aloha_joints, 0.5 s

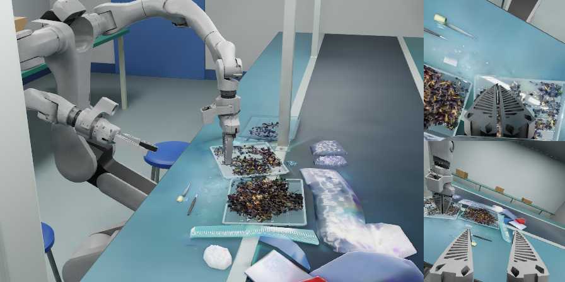R joints -155 5 5 -168 -20 -23 16, 370 -255 188, 94 1 -34, 12 -94 31, 119. L joints -22 10 138 -69 -24 -18 -56, 547 53 47, 1 0 -100, -45 89 0, 6. Camera 927 -1674 805, -23 90 -36, 97 25 0
[-0.391, 0.168, 2.402, -1.207, -0.421, -0.321, -0.972, 0.05, -2.704, 0.086, 0.095, -2.927, -0.345, -0.405, 0.281, 0.99]

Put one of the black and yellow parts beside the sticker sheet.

[-0.389, 0.163, 2.390, -1.195, -0.456, -0.304, -0.993, 0.00, -2.704, 0.086, 0.095, -2.927, -0.345, -0.405, 0.281, 0.99]
